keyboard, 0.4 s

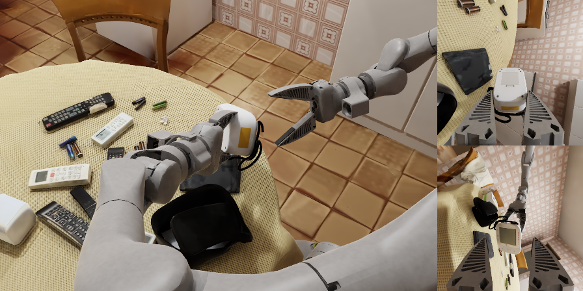R 137 704 710, -90 1 -43, -17 -93 33, 119. L 23 697 654, 40 52 76, 14 -85 51, 92. Camera 865, 0 75 66, 100 0 0

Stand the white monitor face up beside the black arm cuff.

L> d4 r7 s6 i8 e1 l13 x41
